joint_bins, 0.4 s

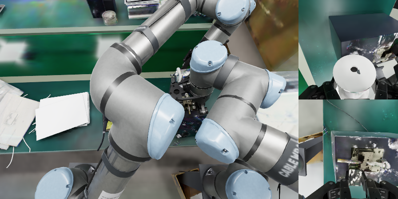R joints -36 -66 -127 -85 82 314, 299 -191 194, 3 -20 -98, 99 17 0, 27. L joints -128 -136 -40 -131 100 44, 433 -146 216, -37 50 -78, -93 -17 33, 68. Camera 56 -1 747, 44 2 -90, 1 -100 -1

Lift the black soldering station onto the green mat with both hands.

127 129 125 132 129 128 1 128 128 127 129 128 128 84
